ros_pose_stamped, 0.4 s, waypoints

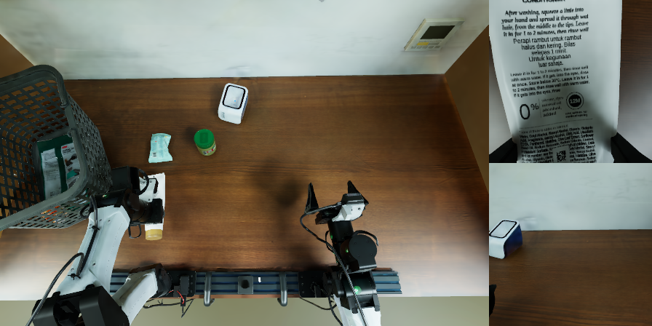R 244 -227 186, 99 9 -7, 9 -99 -6, 100. L 196 285 63, 9 -1 -100, 8 -100 2, 50. Camera 49 -7 860, 37 1 -93, 0 -100 -2
right_pose: {position: {x: 0.2442, y: -0.2274, z: 0.1862}, orientation: {x: -0.730, y: -0.011, z: -0.681, w: 0.054}}
right_gripper: {position: 0.1001}
left_pose: {position: {x: 0.1961, y: 0.2849, z: 0.0632}, orientation: {x: 0.998, y: 0.043, z: 0.044, w: 0.008}}
left_gripper: {position: 0.0504}

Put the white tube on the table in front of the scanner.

right_pose: {position: {x: 0.2442, y: -0.2275, z: 0.1867}, orientation: {x: -0.730, y: -0.011, z: -0.682, w: 0.055}}
left_pose: {position: {x: 0.1950, y: 0.2900, z: 0.0326}, orientation: {x: 0.998, y: 0.056, z: 0.039, w: -0.002}}
left_gripper: {position: 0.0092}
